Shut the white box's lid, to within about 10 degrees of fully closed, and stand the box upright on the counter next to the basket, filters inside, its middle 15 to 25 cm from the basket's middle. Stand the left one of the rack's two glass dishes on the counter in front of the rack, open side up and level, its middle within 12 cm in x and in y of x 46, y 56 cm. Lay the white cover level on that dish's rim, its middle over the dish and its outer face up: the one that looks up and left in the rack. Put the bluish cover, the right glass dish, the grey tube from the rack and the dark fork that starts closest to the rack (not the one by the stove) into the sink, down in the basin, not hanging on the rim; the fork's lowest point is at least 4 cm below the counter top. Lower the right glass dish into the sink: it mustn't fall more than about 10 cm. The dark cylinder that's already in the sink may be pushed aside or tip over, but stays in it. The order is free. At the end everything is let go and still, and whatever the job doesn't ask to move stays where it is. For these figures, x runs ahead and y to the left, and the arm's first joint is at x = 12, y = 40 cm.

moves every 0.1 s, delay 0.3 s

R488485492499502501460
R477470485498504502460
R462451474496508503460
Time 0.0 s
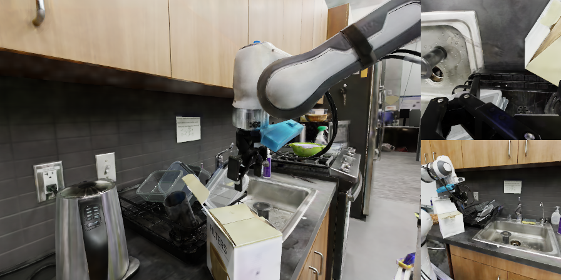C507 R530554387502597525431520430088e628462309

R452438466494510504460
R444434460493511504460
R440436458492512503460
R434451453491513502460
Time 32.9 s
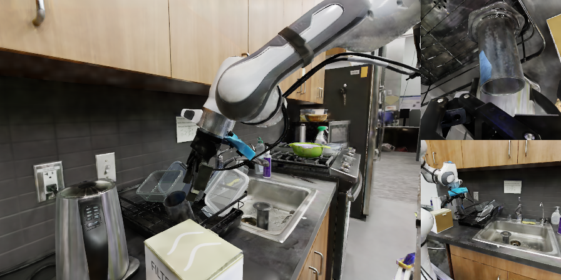C507 R488556377461592505522515404088e613457325

R495499511503499501500
R497500507
R497500504
R498499501
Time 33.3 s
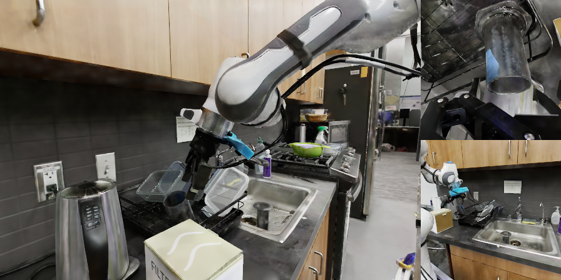C507 R487556379460591507523518404088e612457326

R499499499
hold
hold
hold
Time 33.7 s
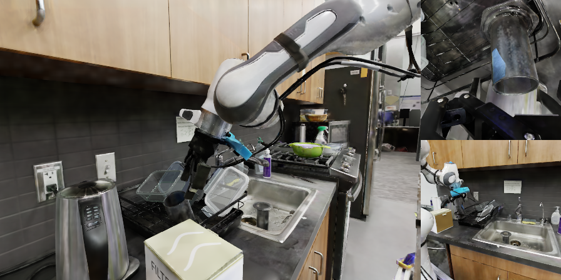C507 R486556381459591508524519405088e611457327

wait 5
R498510500
R494521501501499500500
R490530501
R488536501501498500500
R489534500
R491529500501498500500
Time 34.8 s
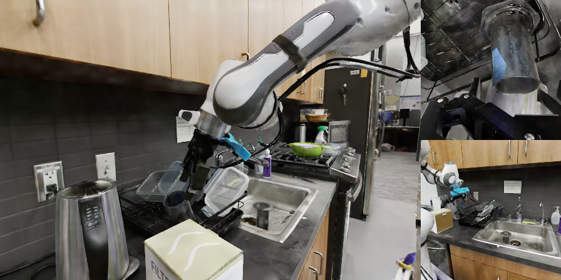C507 R485557381459591508524519405088e610457328

R494518500
R496510499
R498504499
R498501498
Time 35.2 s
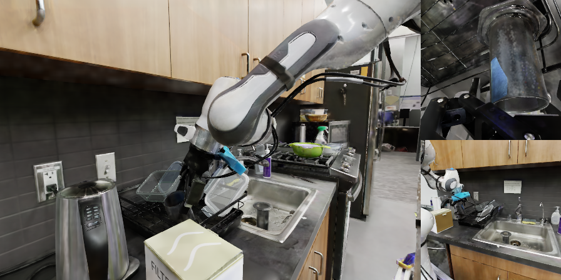C507 R482566381459591508525520405088e604458333

R499501498501499501460
R499501499501499501460
R500502499501499500460
R501502499500500500460
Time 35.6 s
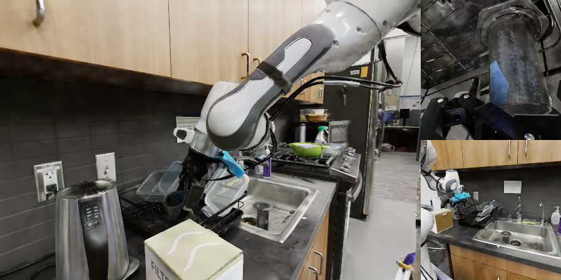C507 R482568382459591508525520405087e603458334

R501503500500500500460
R502503499500500500460
R502503499500500500460
R502503499500500500460
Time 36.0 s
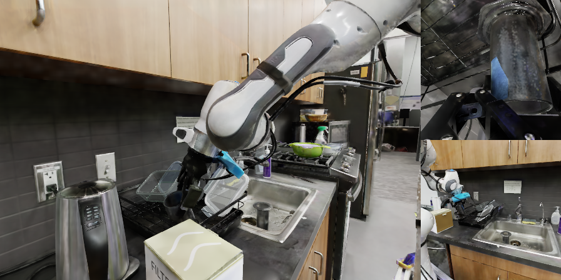C507 R481567381458591509526521406064e603458334

R502503499
R502503499
R502503500
R502503500
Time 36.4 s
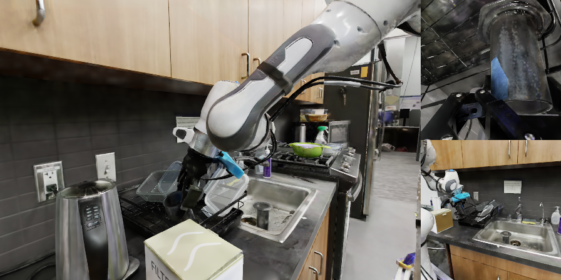C507 R481567381458590509526521406064e603458334

R503493506
R504483512
R506467515
R507452516
R507439512
R506431507
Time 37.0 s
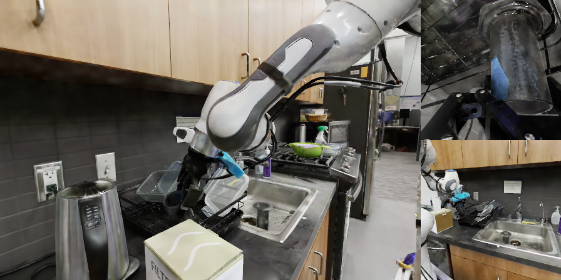C507 R481567382458590509526522406064e603458333

R506436503
R507443502
R506459502
R504472502
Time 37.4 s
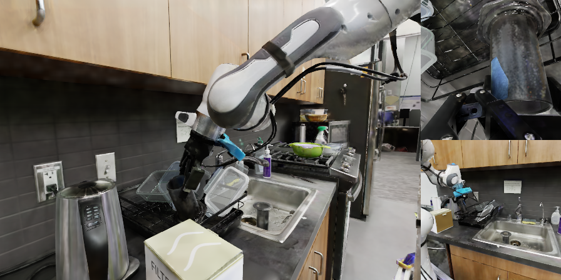C507 R483555386458590509526522406064e608457330

R503481503
R502485503
R502485503
R501485503
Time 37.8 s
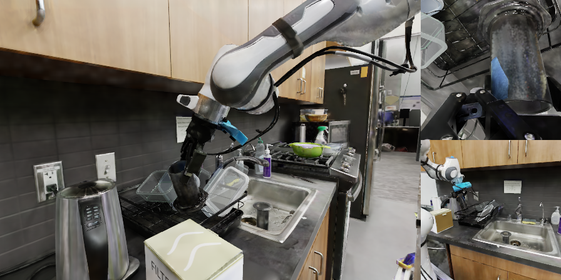C507 R484547385458590510526522406064e612457327

R501486502
R501489501
R501494499
hold
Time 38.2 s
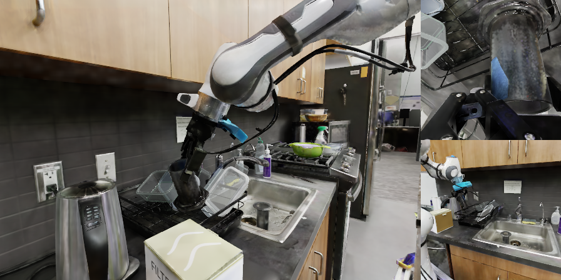C507 R484546386458590509526521406064e612457327

hold
R500502499
R500502499
R499502499
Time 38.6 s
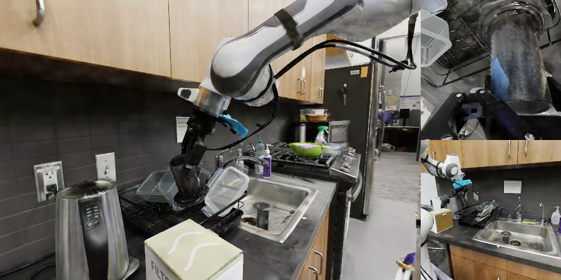C507 R484542386458590509526521406064e613457326

R499502499
R500502499
R500502500
R500502501
R500502501
R508491515
R516480529500502501490
R527465546501502502490
R534452557502502503490
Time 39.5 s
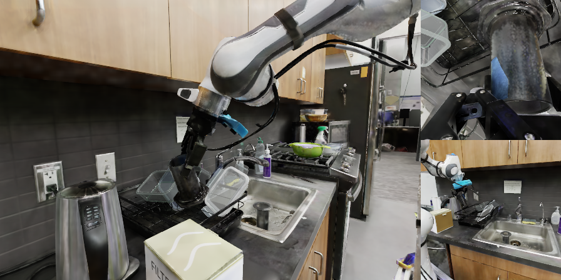C507 R484543386458590508526521406064e613457326

R539446563502502503490
R541445565502502504490
R544453566502501505490
R545461567501501506490
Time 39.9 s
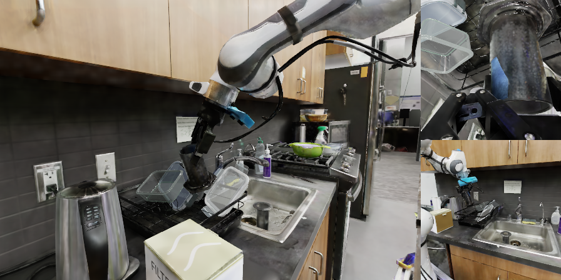C507 R492535400457590510521521405064e616457327

R548472567500501507490
R549479567500501509490
R550488566500501511490
R551494566500501512490
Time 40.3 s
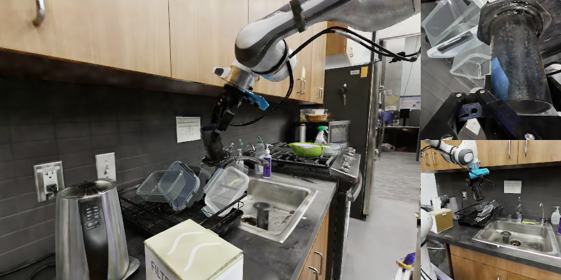C507 R506522421454587514516524404064e620458327

R550503566499501512490
R549509567499502512490
R544523566498503512490
R540534564497504512490
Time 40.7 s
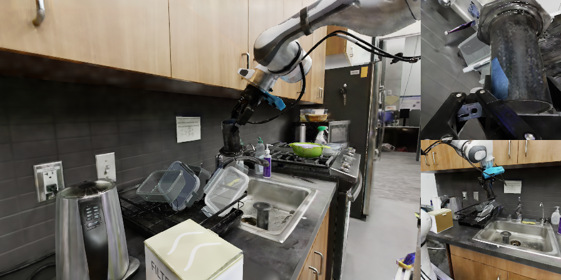C507 R524519441446583516510525404064e623458330

R524554552495506510490
R510568541494507508490
R491578524493507505490
R480584512493508502490
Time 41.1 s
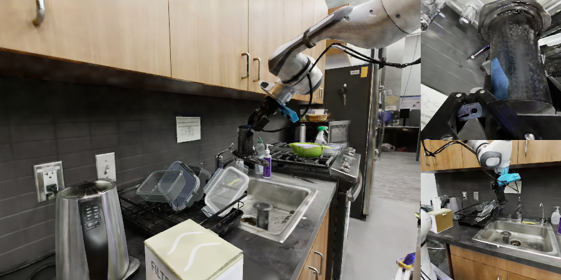C507 R540527459437576516501522402064e621458338

R473586502493509500490
R469585496493509500490
R471582494494509500490
R475580495495508499490
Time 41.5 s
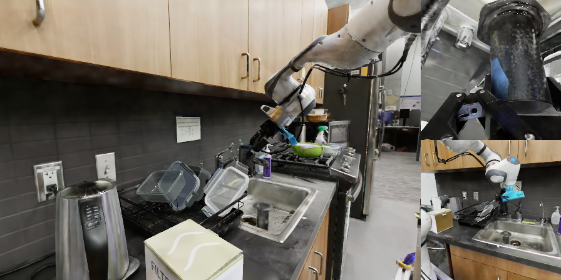C507 R540551464434574513493510401064e611459349

R483577498497506499490
R488574502499505499490
R494570506501503499490
R498566509502502500490
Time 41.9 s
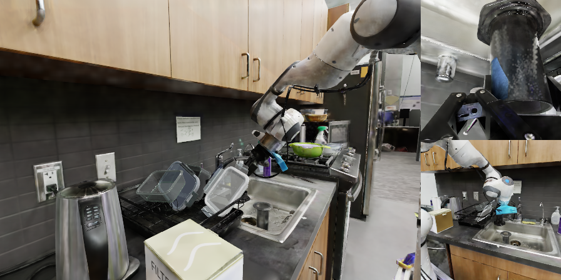C507 R531576459435576510485500401064e599462358

R499559513503502500490
R500553515503502500490
R500542515503501500490
R499533514504501501490
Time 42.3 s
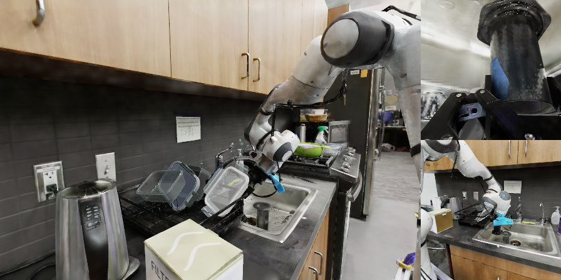C507 R529597456436577509483497402064e589468367

R498520513504501501490
R498510512504501501490
R498503511503501501490
R499500510503501501490
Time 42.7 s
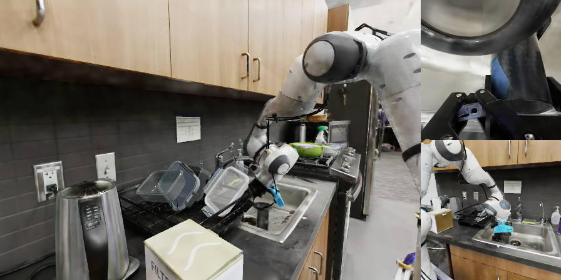C507 R529610457437577509483498402064e583474373

R500500509503501501524
R500500508503501501524
R501501507502501501524
R501502505501501500517
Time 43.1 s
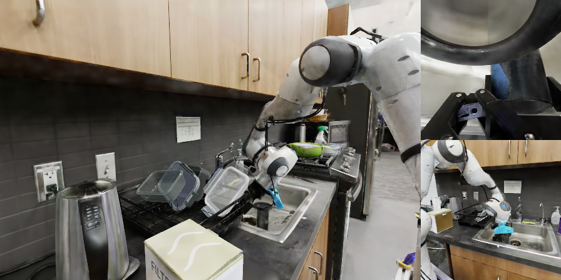C507 R529611458437577510483498402064e582475375

R501503502501501500508
R500503500
R500503499
hold
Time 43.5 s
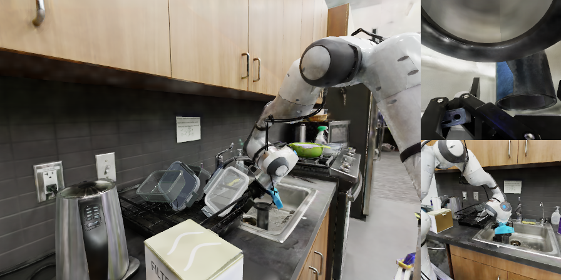C507 R529611460436576512482500402088e583476375

hold
hold
hold
hold
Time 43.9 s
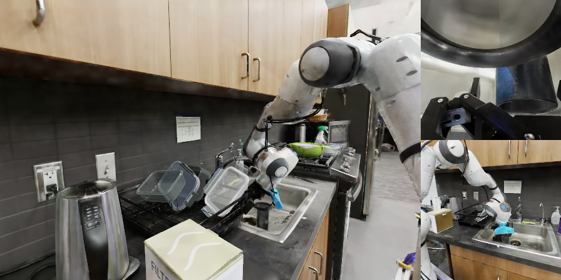C507 R529612460436576512481500402088e583476376

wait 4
R509485498
R518470496
R527450493499500499500
R533434486498499498500
R533418479496500495500
R530408473495500493500
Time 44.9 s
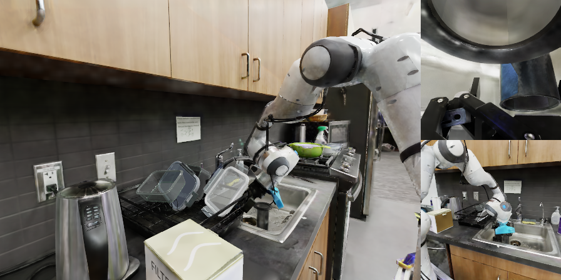C507 R531609462437576513481502402088e585474374

R528404468495500492460
R526405466495501491460
R521408462495501490460
R518412459495501489460
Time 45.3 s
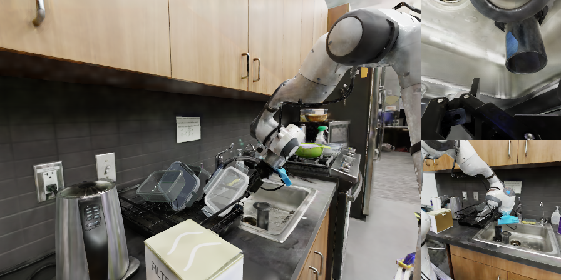C507 R540588463442581512482502402087e596465363

R502420454497502488466
R488427451499504486476
R465447447502505486485
R450464447504506486495
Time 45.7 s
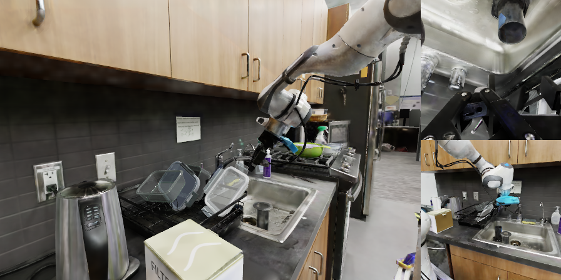C507 R544559458451586512482503402052e611458347

R440487450506507487500
R436503455507508488500
R433513463510508490500
R431519468511508491500
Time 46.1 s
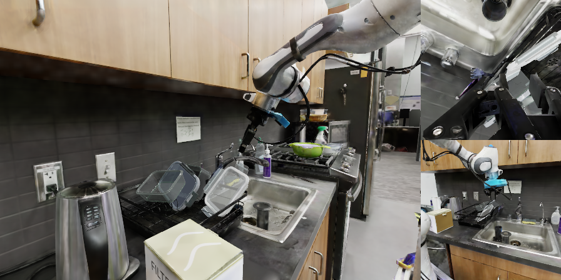C507 R531539444461591517481510402032e617457334

R428524473512508492500
R426526476512508493500
R423529483513508495500
R421531488514508497500
